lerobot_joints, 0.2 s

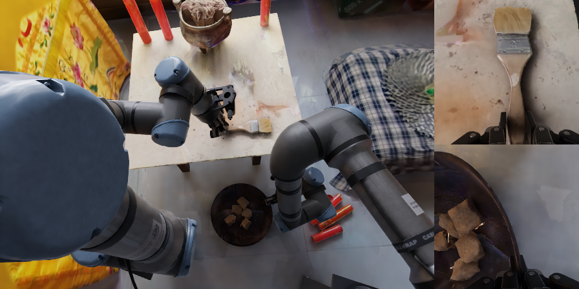R joints -50 -186 -105 23 123 5, 292 -44 -457, -33 44 -84, 47 -69 -55, 5. L joints -79 -96 -141 -30 71 81, 403 158 17, 10 -31 -95, -95 -32 1, 25. Camera 65 -1 740, 35 21 -91, 30 -95 -10
{"right_j1.pos": -50.0, "right_j2.pos": -185.7, "right_j3.pos": -105.0, "right_j4.pos": 22.7, "right_j5.pos": 123.4, "right_j6.pos": 5.5, "right_grip.pos": 6, "left_j1.pos": -79.0, "left_j2.pos": -96.0, "left_j3.pos": -141.1, "left_j4.pos": -30.4, "left_j5.pos": 71.3, "left_j6.pos": 81.3, "left_grip.pos": 29}

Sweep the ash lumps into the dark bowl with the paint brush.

{"right_j1.pos": -50.0, "right_j2.pos": -185.7, "right_j3.pos": -105.0, "right_j4.pos": 22.7, "right_j5.pos": 123.4, "right_j6.pos": 5.5, "right_grip.pos": 50, "left_j1.pos": -79.0, "left_j2.pos": -96.0, "left_j3.pos": -141.1, "left_j4.pos": -30.4, "left_j5.pos": 71.3, "left_j6.pos": 81.3, "left_grip.pos": 55}
